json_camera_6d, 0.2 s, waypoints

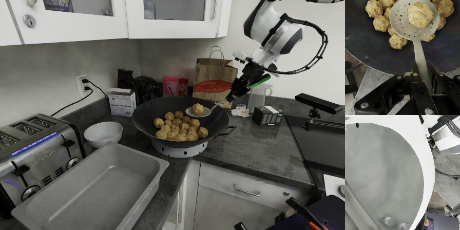R 250 -73 735, -54 74 40, 4 -45 89, 18. Camera 492, 1 -89 -46
{"arm": {"position": [0.250, -0.073, 0.735], "rotation": [-0.839, -0.500, -0.216, 0.041, -0.453, 0.891], "gripper": 0.018}}

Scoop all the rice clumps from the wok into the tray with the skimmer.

{"arm": {"position": [0.247, -0.069, 0.719], "rotation": [-0.823, -0.522, -0.222, 0.042, -0.446, 0.894], "gripper": 0.000}}
